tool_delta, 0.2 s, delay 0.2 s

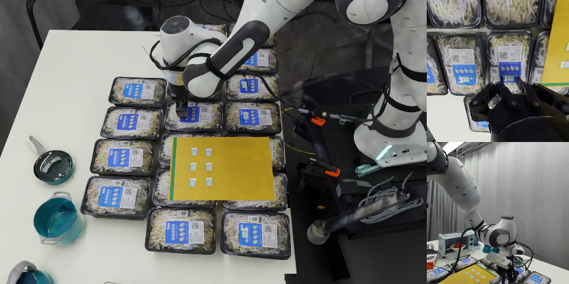R -92 947 735, 0 100 1, -4 1 -100, 40. Camera 1036, 0 84 55, 100 0 0

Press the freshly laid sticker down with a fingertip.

R506480487499500500501
